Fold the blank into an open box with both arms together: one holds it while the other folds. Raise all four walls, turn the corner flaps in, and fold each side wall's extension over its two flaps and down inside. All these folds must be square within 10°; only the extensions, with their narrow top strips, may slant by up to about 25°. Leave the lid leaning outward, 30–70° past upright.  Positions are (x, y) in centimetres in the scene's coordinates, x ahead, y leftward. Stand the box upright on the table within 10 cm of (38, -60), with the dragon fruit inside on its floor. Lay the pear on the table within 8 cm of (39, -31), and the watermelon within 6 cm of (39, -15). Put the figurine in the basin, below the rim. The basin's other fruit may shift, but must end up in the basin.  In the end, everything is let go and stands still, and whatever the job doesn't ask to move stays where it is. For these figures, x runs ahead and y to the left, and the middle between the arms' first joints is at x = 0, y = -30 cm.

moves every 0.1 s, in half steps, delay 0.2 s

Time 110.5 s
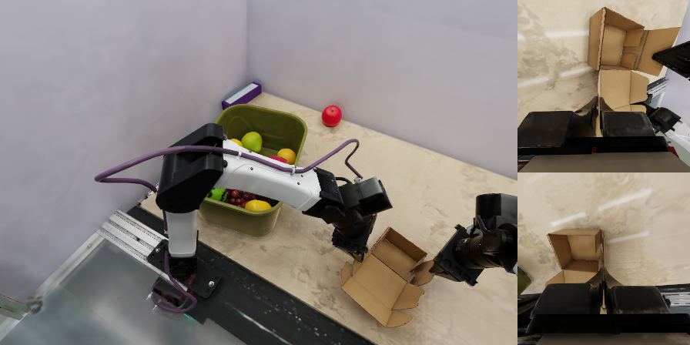C551 R601659308513594531570514430001 L561660315555583502572453448002

R492494502487508494500 L504496500
R496494500488508495500 L504496500
R500494496491508496500 L504496500
R504494491492506498500 L504496500
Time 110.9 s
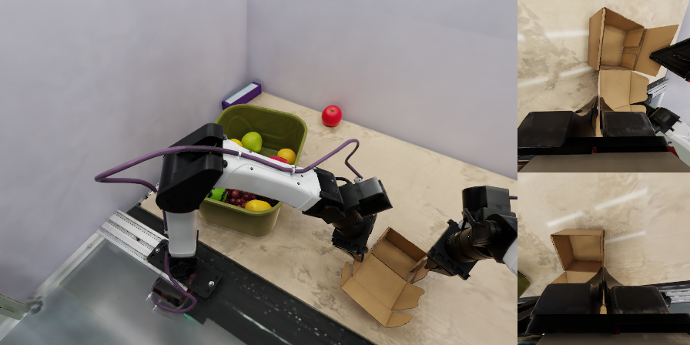C551 R599659310515595528570510430001 L561660315555583502572453448002

R504494491494506497500 L503498498
R504494491494506497500 L502498499
R505494493495506499500
R503494494495504499500
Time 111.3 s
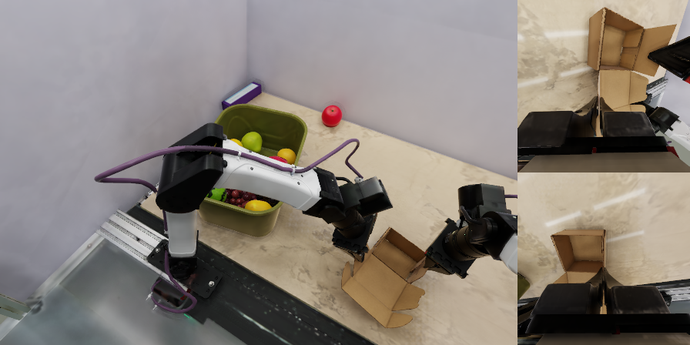C551 R598659310516595527570508429001 L561660314556583501571453448002

R503494498
R503496498
hold
L502500503
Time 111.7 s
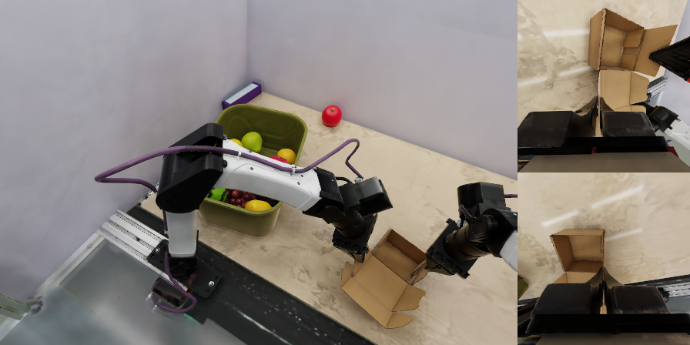C551 R599658309517596524569506428001 L561660314556583501571452448002

hold
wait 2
R501500502503500501514
R499500503503500501513
R501500502502500499511
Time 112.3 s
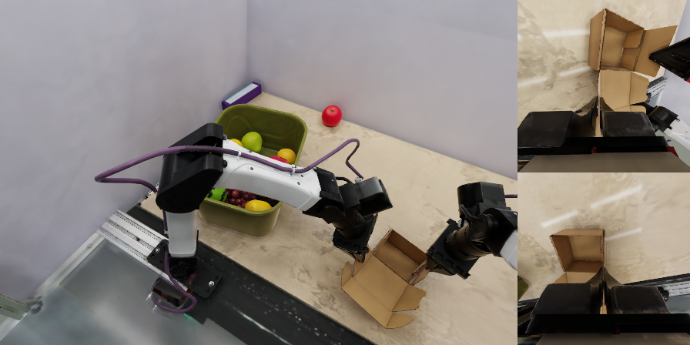C551 R599658308518596523568505427003 L561660314556583501571452448002

hold
hold
hold
R501458502512498493500
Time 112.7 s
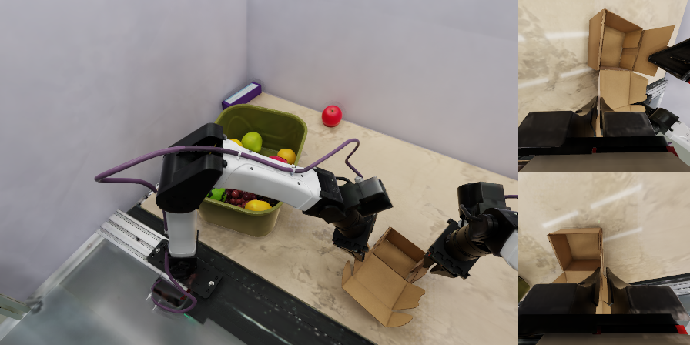C551 R599658309518596524568505427014 L561660315556583503572453448002

R502418503524500489500
R503406501530500492500
R504408500531500498500
R514446485527500507500
R524480473521498516500
R532520463516496523500
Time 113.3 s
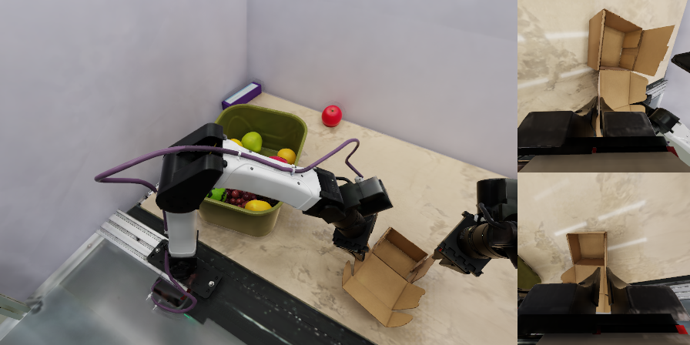C551 R599646309521590538568514428014 L561660315556583503572453448002

R527550462515490526500
R512576481514484529508
R500586500517478530508
R492560518519478521506
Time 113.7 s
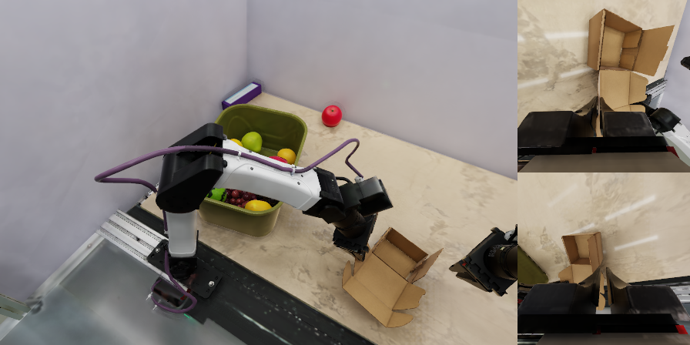C551 R606649301515590542561525425015 L561660315556583502571453448002

R480542537517480513513
R470526552514484508512
R461526557510488506523
R454530556506490506515
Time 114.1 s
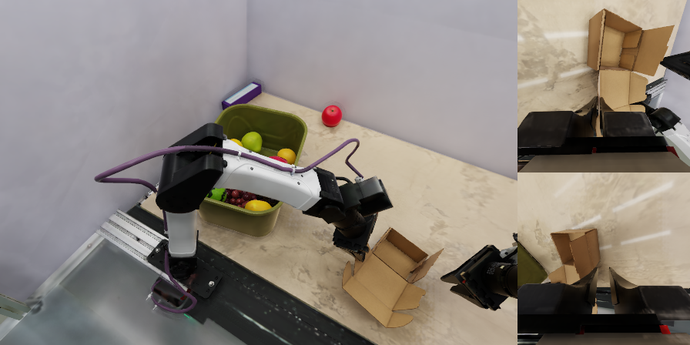C551 R606658301504589545561533428029 L561660315556583502571453448002

R458544547502494508523
R468556541502498508513
R476564534491500501496
R478560531483500494494
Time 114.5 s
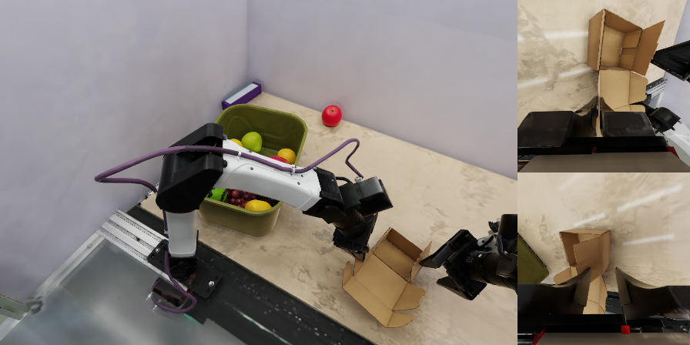C551 R600662308499589547565536433055 L561660315556583502571453448002

R481550532481498488494
R493526527490500490500
R507514524490502487494
R511510519489504485495
